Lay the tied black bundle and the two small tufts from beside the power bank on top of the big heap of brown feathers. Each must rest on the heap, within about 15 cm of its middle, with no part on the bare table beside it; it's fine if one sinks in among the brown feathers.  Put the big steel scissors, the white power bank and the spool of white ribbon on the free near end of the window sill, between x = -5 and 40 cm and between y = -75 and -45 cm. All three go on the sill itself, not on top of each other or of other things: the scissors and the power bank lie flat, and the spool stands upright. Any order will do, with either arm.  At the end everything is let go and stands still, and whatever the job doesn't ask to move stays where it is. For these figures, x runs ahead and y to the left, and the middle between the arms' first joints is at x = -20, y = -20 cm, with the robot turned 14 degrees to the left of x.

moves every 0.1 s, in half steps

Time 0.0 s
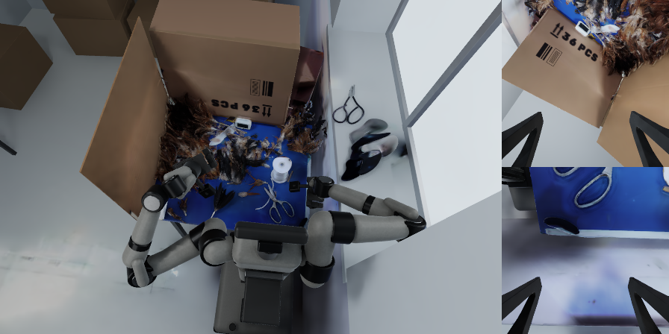C562 R569800363502600497511503599090e615711307 L458723372512563577414545477090e414751281

R496488528503506498500 L492526510497506495485
R491478555505510497500 L485552521494514487485
R490482546503508498500 L483546518493510488492
R490482541503508498500 L485544514495510491500e509528504
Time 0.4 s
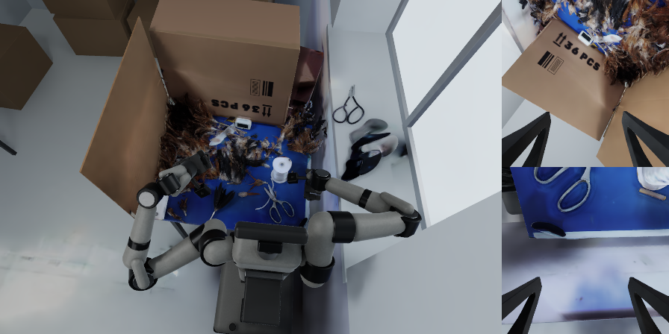C562 R567797372503600500517499599090e614713312 L455731375521565573415549481074e415753280

R494480551502512496500e479496543 L486554520494514490500e508532509
R491470569507514496500e475496551 L484562524493516488500
R490476548507508496500 L493534511498512492500
R489478544505506497500 L490540511496508493500
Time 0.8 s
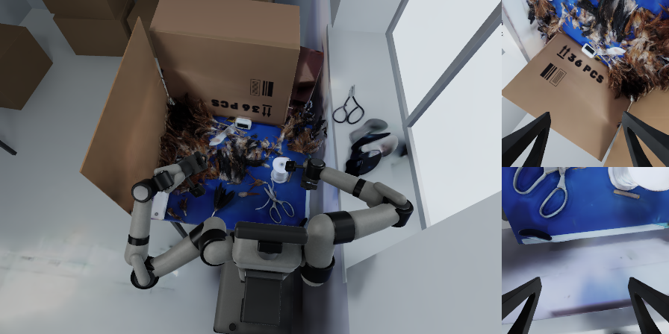C562 R565792382506600503524495597090e610713320 L453741379531566568416553487074e415757281

R496476551504512495500 L491558512492514495500
R494464567506514494500 L488574515489516493500
R492474545505508497500 L494544509494510494500e503518512
R497470542507508496500 L499544505492510498500e503518517
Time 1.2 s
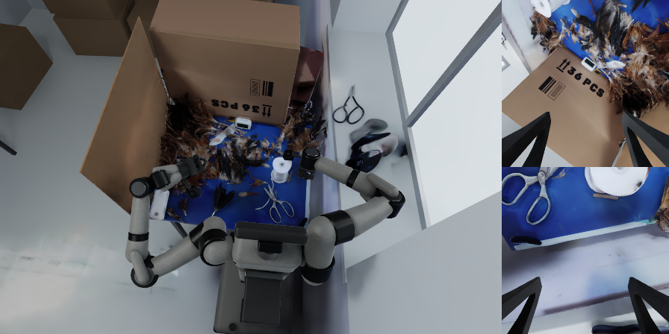C562 R564787392508600505532492594090e605712327 L451753381540569561417556491074e415759283

R504462549505512492500 L495554508493512500500
R506448564509514492500 L494570509489514502500
R499462545509508495500 L499542505493510500500
R506462534506510494500 L502540503495512503500
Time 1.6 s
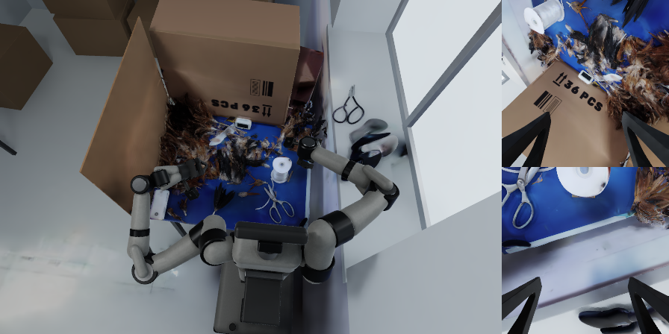C562 R565779402512599508539487591090e601709332 L450765383543573553416554494074e415761285

R515454536503514493500e471462518 L505556501493516507500
R517436546506516491500e465454516 L505574501488516507500
R507454531506508494500 L503544501493510504500
R510458520505508492500 L504540500494510506500
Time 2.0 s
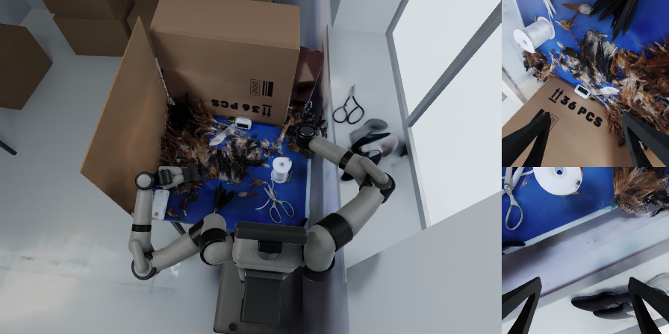C562 R567770408517598510547483587090e596702334 L451776383544578545413550498074e414761288

R523450519505512492500 L508556498495514510500
R529430529506514491500 L510574494491516512500
R521448522506510494500 L509542495494512506500
R520454514505508492500 L513538494496512509500
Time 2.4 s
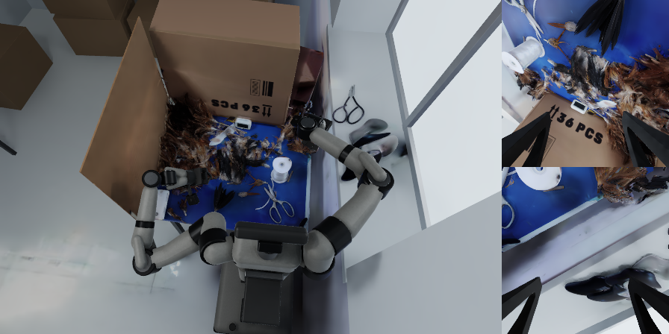C562 R571759412522597511553479582090e592696334 L451788383540584537409542503074e414762291

R526448508502512492500e474456492 L513554494497516514500
R533428512505514490500e469446488 L520568487493518516500
R519444512506508494500 L514540492496510509500e491488505
R518452506504508495500 L515536493499512510500e489484505
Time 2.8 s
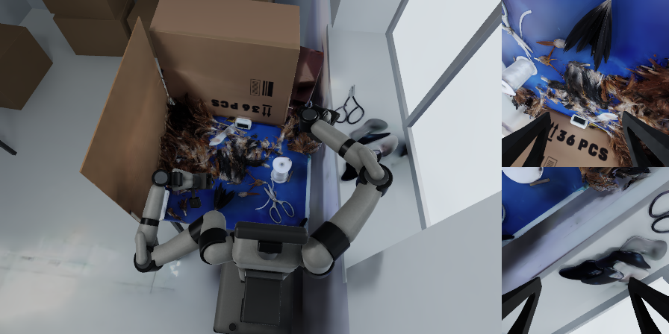C562 R576748414527595512558474577090e587688333 L453799381535588531406534510074e415763293

R525452503500510496500 L512556493498516515500
R535432507502512492500 L522570486495518515500
R522446510505506492500 L514540492499512510500
R520450509505506492500 L513534494499512510500e486476511
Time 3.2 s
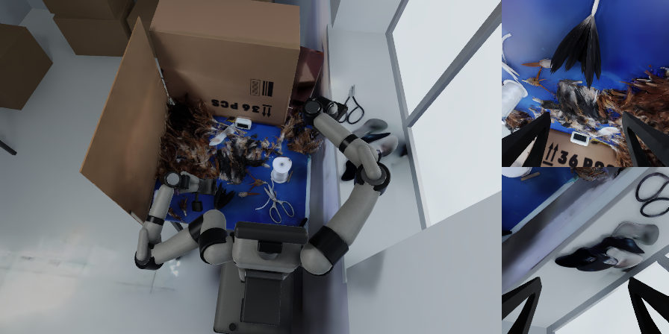C562 R581738415531594511563471572090e583683331 L455811380528592526405524517074e414763296

R526446508502510492500e457464491 L515552493499516514500e478464518
R534430510504512491500e447458490 L517568485497518518500
R515442509505506492500 L515544486497512511500
R506460506502504496500 L513536494502512511500
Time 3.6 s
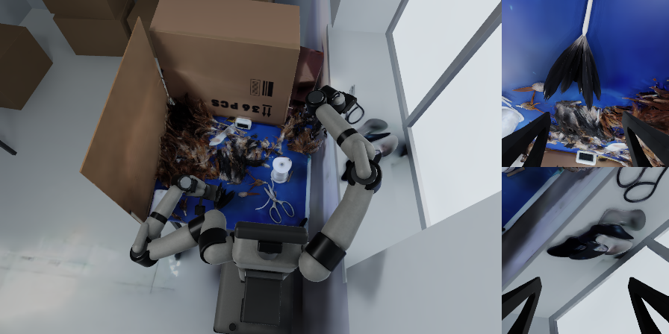C562 R586727417536593511566467567090e576677330 L457822378520595523404514526074e412758299

R513476502498504497500 L511540503504514514500
R521472504501504495500 L517546490500514512500e493480527
R516470504503504493500e472486496 L512534497501510509500
R511478503e470486497 L505516504501508506500
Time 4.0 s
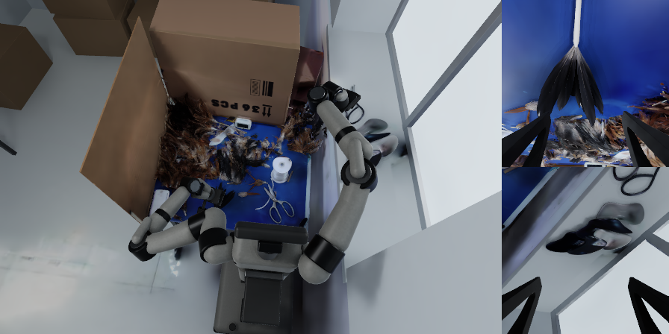C562 R589724417538592509568466565090e572676330 L459831377514597522406506534074e411756303

R502488503 L507514503502506503500
R498492501 L501518502501504506500
L507520496499504503500
R504500500 L503514501502504503500
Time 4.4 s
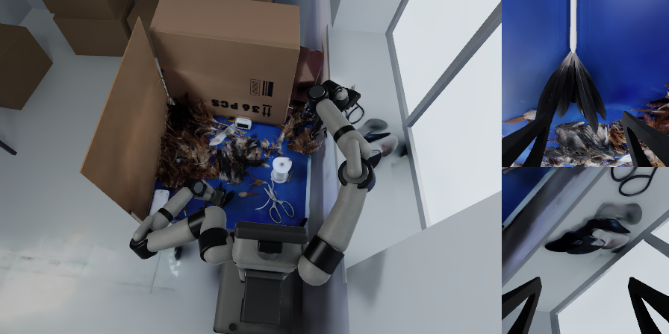C562 R588722417538592510568465565090e570675330 L459834377510597522407501537074e411756305

R504500500e486496499 L503510501
R504500500e483494499 L508510498500502500500
R501494502 L505512497498502501500
R498494501 L503512498
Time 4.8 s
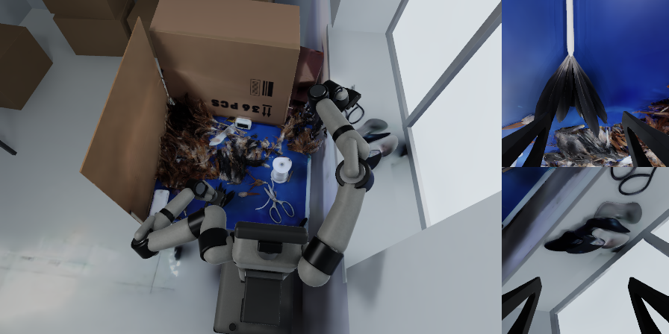C562 R589722417538592509568465565090e569674329 L460836377509597523408499539074e412757305

L503510498501502502500
L502506496
L506504494
L507502496
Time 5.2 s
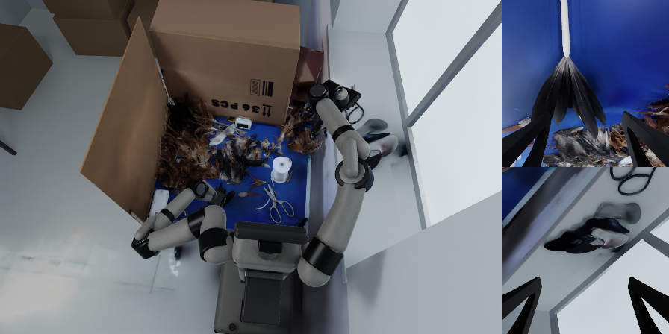C562 R589722417538592509567465565090e569674329 L459837377508597523408498539074e412758305

L505502497
L504502495
L505502497
L503502498
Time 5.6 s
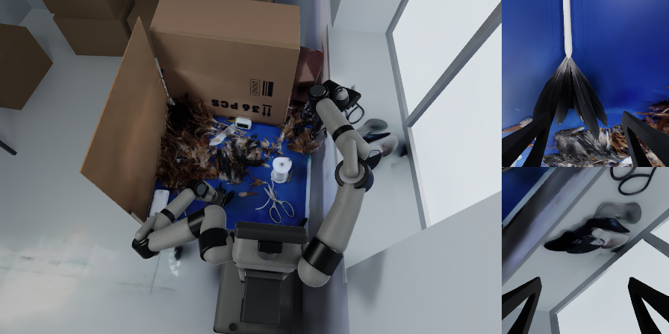C562 R589722417538592509567465565090e569674329 L460837377508597523408498539074e412758305

L502502496
hold
hold
L504502495499502498500
L506504491499504498500
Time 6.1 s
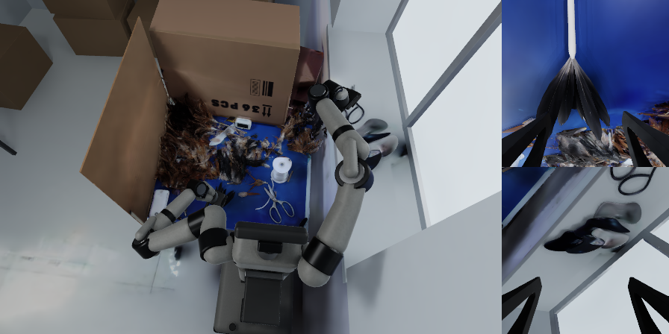C562 R589722417538592509567465565090e568674329 L460837377509597523408499540074e412758305

L507508489498504501500
L512510485498506501500
L512506488
L511504491502504499500
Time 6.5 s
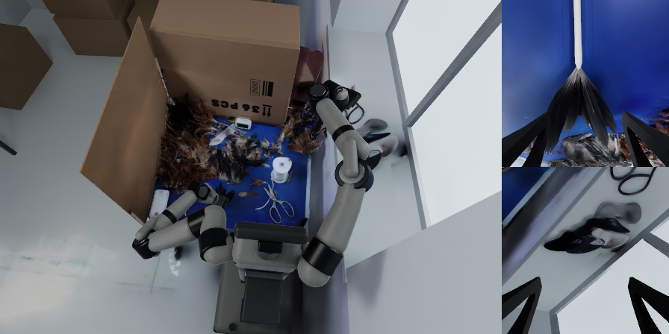C562 R589722417538592509567465565090e568674329 L462839375509597522410499543074e413758305

L511504491502506499500
L508512490e497492507
L507514496e500494507
L498512504
